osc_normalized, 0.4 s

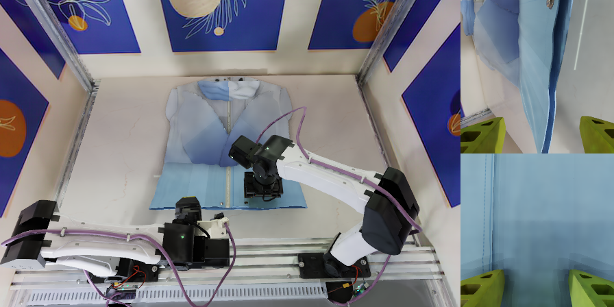R 188 -97 104, 4 0 -100, -1 -100 0, 44. L 125 99 139, 75 1 -66, -66 -5 -75, 53. Camera -116 -7 857, 51 0 -86, -2 -100 -1

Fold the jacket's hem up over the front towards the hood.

[0.000, -0.005, 0.001, -0.002, 0.006, 0.000, 1.00, 0.069, -0.004, -0.051, -0.006, 0.000, -0.008, -0.15]
